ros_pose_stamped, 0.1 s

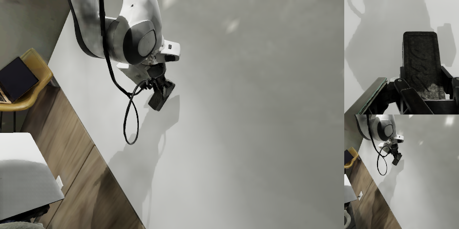R 660 -17 420, 79 -2 -61, 0 100 -2, 49. Camera 139 -410 537, 84 48 -24, 53 -65 55
pose: {position: {x: 0.6602, y: -0.0166, z: 0.4204}, orientation: {x: -0.003, y: 0.898, z: -0.011, w: 0.440}}
gripper: {position: 0.0493}

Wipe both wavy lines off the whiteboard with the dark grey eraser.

pose: {position: {x: 0.6639, y: -0.0526, z: 0.4275}, orientation: {x: -0.005, y: 0.895, z: -0.025, w: 0.444}}
gripper: {position: 0.0088}
